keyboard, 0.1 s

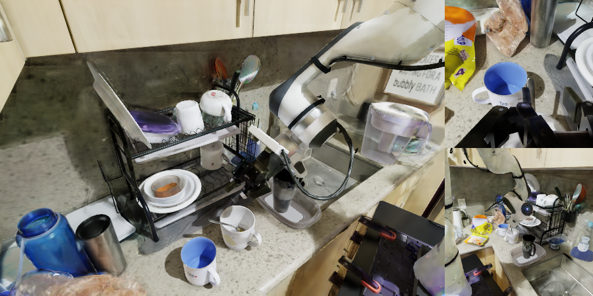R 21 435 475, -78 52 -34, -39 1 92, 42. Camera 791, -1 52 86, 100 1 0

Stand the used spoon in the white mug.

-
